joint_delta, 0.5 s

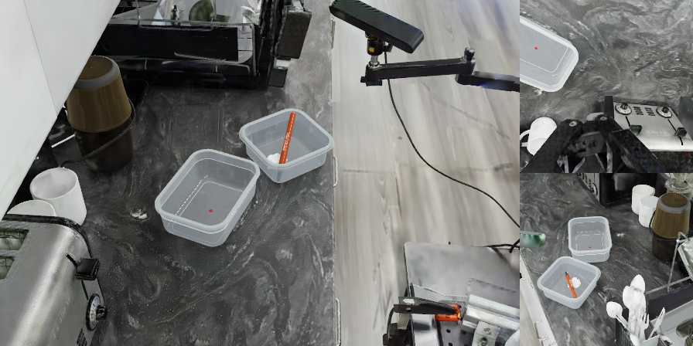R joints 1 -25 -21 -124 7 104 -36, 433 -123 376, 16 24 -96, -26 95 19, 58. Camera 384 507 779, 7 -74 -67, -100 -10 -1

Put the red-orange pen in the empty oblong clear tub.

R511731392618454479132486
